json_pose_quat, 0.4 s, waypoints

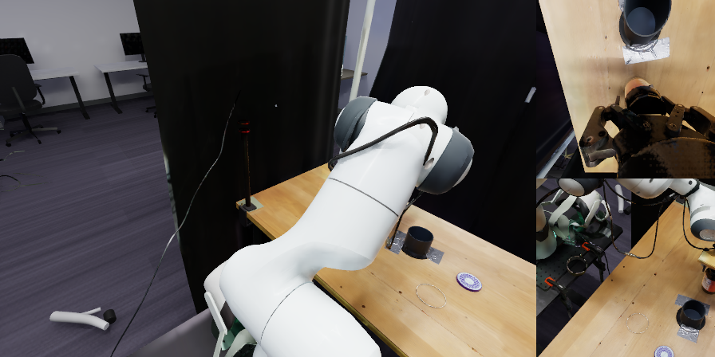R 658 278 83, 0 0 -100, -100 -8 0, 88. Camera -148 -168 722, 47 71 -53, 83 -55 0
{"arm": {"position": [0.658, 0.278, 0.083], "rotation": [0.001, -0.736, 0.677, -0.001], "gripper": 0.088}}

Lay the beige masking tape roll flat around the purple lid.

{"arm": {"position": [0.655, 0.279, 0.100], "rotation": [0.001, -0.736, 0.677, 0.003]}}
